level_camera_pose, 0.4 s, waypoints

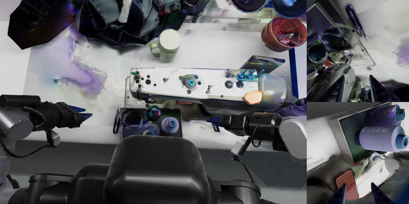R 214 868 120, -68 73 9, -70 -68 19, 36. L -248 866 157, 48 86 16, -79 34 52, 37. Camera 1063, 0 97 22, 100 0 0
R554717280432573509430432519036 L438717289548586516421534552037

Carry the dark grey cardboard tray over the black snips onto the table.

R547723280445584499416445499036 L443723283549587505413549508036
